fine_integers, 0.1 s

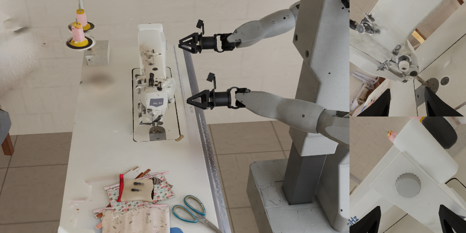R 538 -348 160, 100 -4 0, -3 -68 -73, 68. L 550 17 116, 100 -3 0, -3 -68 -73, 41. Base. Camera 762 1348 1129, -9 -77 -63, -99 11 0
53812,-34766,15994,-17283,7966,-17695,6817,55000,1721,11644,-17349,7922,-17531,4080,0,0,0

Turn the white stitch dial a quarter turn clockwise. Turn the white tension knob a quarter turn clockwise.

done
